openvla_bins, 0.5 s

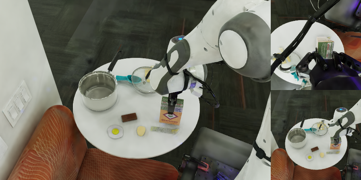R 152 73 1087, 1 69 72, -20 71 -67, 51. Camera 970, 0 -66 -75

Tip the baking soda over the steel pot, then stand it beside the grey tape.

128 136 138 128 128 127 32
